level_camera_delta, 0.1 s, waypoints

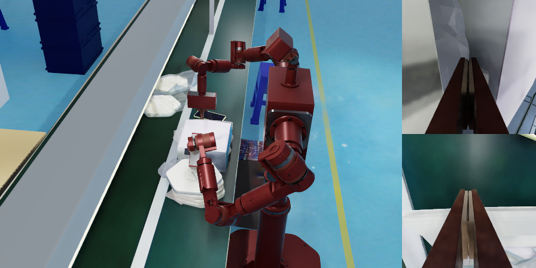R 6 1238 1956, 0 100 2, 99 0 -15, 0. L -10 1201 1593, 9 71 70, 9 -71 70, 0. Camera 1300, 0 56 83, 100 0 0

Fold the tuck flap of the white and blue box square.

R500499498497499501500 L500500500501500500500
